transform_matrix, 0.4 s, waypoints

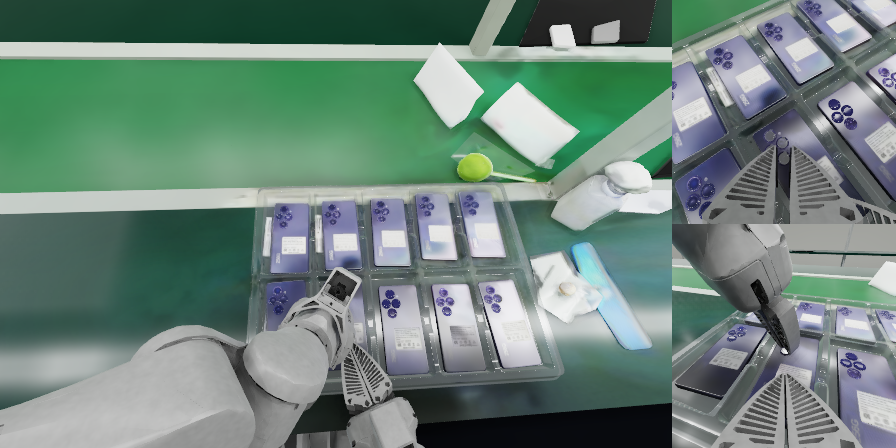R 477 -152 27, 82 25 -52, 29 -96 1, 0. L 550 -133 30, 34 -22 -91, -56 -83 0, 16. Camera 460 -100 611, 41 -6 -91, -6 -100 5
right matrix: 0.496 0.294 0.817 0.477 0.158 -0.956 0.248 -0.152 0.854 0.006 -0.521 0.027; gripper: 0.000
left matrix: 0.757 -0.559 0.339 0.550 -0.512 -0.829 -0.225 -0.133 0.407 -0.003 -0.914 0.030; gripper: 0.016

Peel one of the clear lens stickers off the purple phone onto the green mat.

right matrix: 0.501 0.294 0.814 0.476 0.160 -0.956 0.246 -0.153 0.851 0.007 -0.526 0.025
left matrix: 0.756 -0.560 0.339 0.550 -0.512 -0.829 -0.225 -0.133 0.407 -0.003 -0.913 0.029; gripper: 0.010
